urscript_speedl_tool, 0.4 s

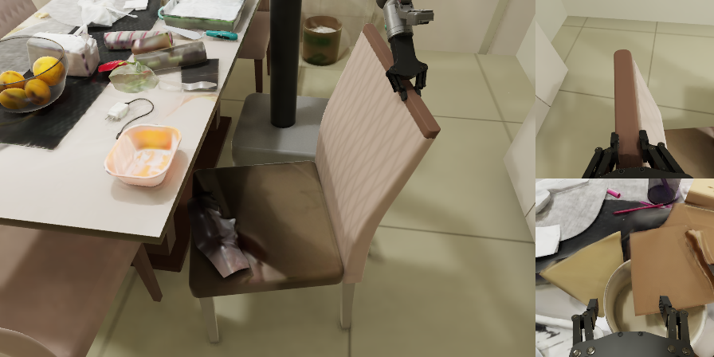R -368 566 1920, -80 60 -1, -1 1 100, 72. L 319 524 773, 11 60 -80, -99 3 -12, 23. Camera 710, -1 72 70, 100 1 0

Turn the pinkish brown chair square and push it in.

speedl(in_tool([0.000, 0.000, 0.000, 0.00, 0.00, 0.00]), a=5) # right
rq_move(0) # right
speedl(in_tool([0.051, 0.098, 0.068, -0.15, 0.00, 0.11]), a=5) # left
rq_move(253) # left
